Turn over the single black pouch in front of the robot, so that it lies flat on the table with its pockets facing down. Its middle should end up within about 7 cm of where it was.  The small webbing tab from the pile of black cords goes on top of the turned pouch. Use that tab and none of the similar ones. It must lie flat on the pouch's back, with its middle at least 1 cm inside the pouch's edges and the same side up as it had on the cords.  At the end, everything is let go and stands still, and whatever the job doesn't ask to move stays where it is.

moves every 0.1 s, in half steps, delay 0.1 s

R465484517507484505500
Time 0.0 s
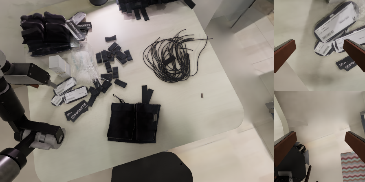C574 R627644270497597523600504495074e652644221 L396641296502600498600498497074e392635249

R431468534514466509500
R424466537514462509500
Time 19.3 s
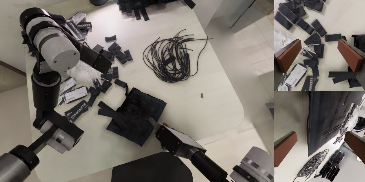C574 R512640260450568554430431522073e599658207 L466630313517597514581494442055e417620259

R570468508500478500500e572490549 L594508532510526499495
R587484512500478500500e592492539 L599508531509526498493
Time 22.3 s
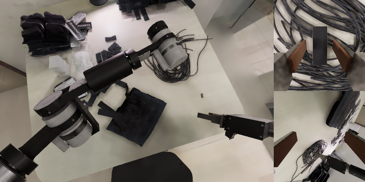C574 R551633265432567529428431491073e637653215 L529656332527594520559501419041e442589264

L500504500
L500504500
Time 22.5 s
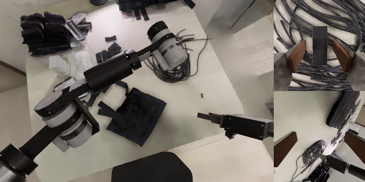C574 R551633265432567529428431491073e637653215 L529656332527594520559501419041e442589264

L500506500
L500506500
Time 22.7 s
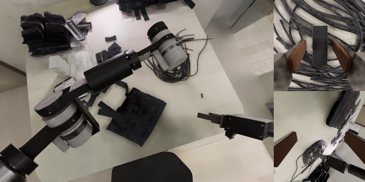C574 R551633265432567529428431491073e637653215 L529657332527594521559501419041e442589264

L500500500
hold
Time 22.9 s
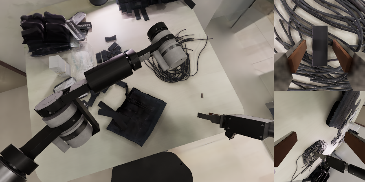C574 R551633265432567529428431491073e637653215 L529657332527594521559501419041e442589264

hold
L499498498
L499496498
hold
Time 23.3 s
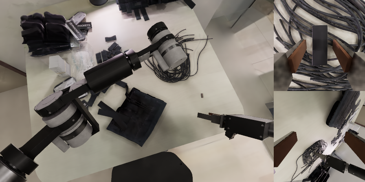C574 R551633265432567529428431491073e637653215 L529656332527594521559501419041e442589264

hold
L500500500
L500500500500500500495
L500500500500500500495
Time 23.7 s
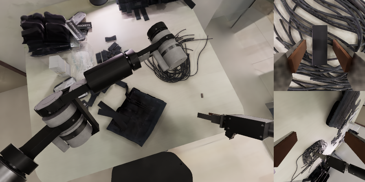C574 R551633265432567529428431491073e637653215 L529656332527594521559501419038e442590264

L500500500500500500491
L500500500500500500491
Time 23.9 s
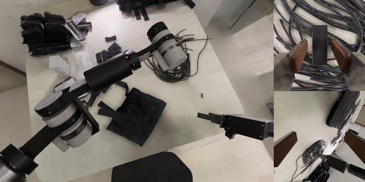C574 R551633265432567529428431491073e637653215 L529656332527594521559501419032e442590264

L500500500500500500491
L500500500500500500491
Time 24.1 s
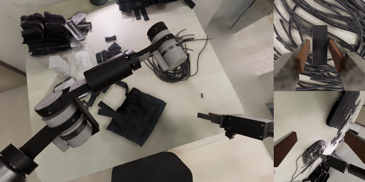C574 R551633265432567529428431491073e637653215 L529656332527594521559501419026e442590264

L500500500500500500491
L500500500500500500491
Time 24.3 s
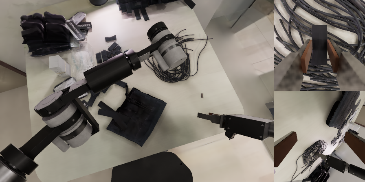C574 R551633265432567529428431491073e637653215 L529656332527594521559501419022e442590264

L500500500500500500491
L500500500500500500495
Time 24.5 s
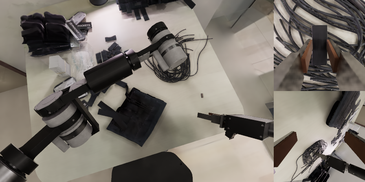C574 R551633265432567529428431491073e637653215 L529656332527594521559501419022e442590264

L500500500500500500495
L500500500500500500495
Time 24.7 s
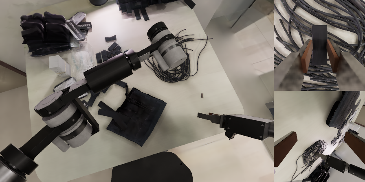C574 R551633265432567529428431491073e637653215 L529656332527594520559501419022e442590264

L500500500500500500506
hold
